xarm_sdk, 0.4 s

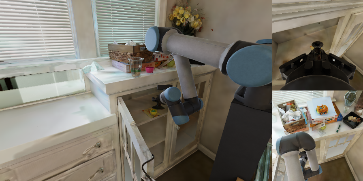R 492 -57 199, 63 -54 -55, -67 -74 -5, 22. Camera -3 688 637, 64 -67 -38, -72 -70 0
arm.set_servo_cartesian([492.0, -57.4, 198.6, -174.7, -56.3, -46.8])
arm.set_gripper_position(224)

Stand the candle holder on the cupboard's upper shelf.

arm.set_servo_cartesian([624.2, -47.5, 113.1, -172.9, -62.1, -32.9])
arm.set_gripper_position(3)
